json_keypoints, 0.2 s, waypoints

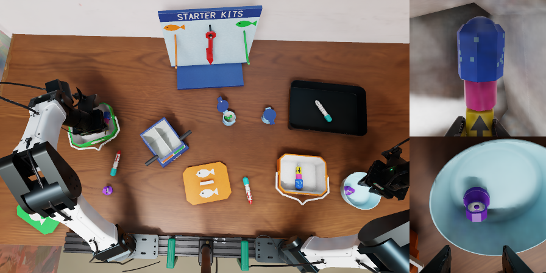R 201 -481 100, -14 11 -98, -61 -80 0, 31. L 380 369 38, 7 -24 -97, 15 -96 25, 15. Camera 145 6 874, 25 1 -97, 3 -100 0
{"right": {"points": [217.5, -493.8, 218.1, 216.1, -460.8, 99.9, 185.0, -501.5, 100.0]}, "left": {"points": [371.4, 397.8, 154.0, 382.3, 352.3, 42.1, 376.9, 385.7, 33.5]}}

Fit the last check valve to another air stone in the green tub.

{"right": {"points": [217.5, -493.8, 218.1, 215.8, -461.2, 99.9, 185.3, -501.2, 100.0]}, "left": {"points": [370.3, 396.9, 153.0, 379.6, 358.3, 39.3, 376.5, 377.4, 34.3]}}
